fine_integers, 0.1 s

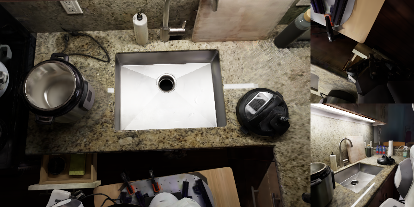R 127 368 -24, 21 -6 -98, -43 89 -15, 0. Camera 242 4 989, 23 -4 -97, -15 -99 0
12684,36774,-2385,-6678,28649,-1544,0

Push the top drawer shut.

10411,37916,-5027,-6359,28166,-941,0
